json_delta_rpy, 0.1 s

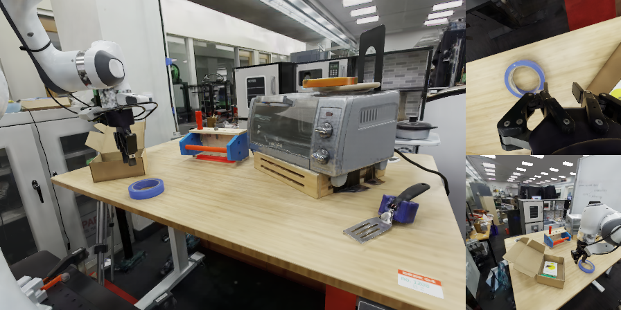R 433 237 85, -2 -3 -100, 31 95 -4, 45. Camera -18 -437 299, 81 51 -28, 51 -85 -7

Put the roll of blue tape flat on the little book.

{"arm": {"position": {"x": -0.8, "y": -5.3, "z": -9.7}, "rotation": {"roll": 0.0, "pitch": 0.0, "yaw": 0.8}, "grip": 0.52}}
